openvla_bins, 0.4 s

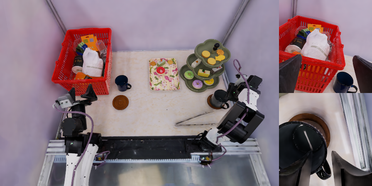R 544 29 943, 16 -6 99, 95 26 -14, 33. L -275 -24 723, -17 -97 19, 96 -20 -21, 86. Camera 954, -4 -49 -87

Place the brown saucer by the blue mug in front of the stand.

87 117 116 134 122 103 100 128 128 128 128 128 128 255
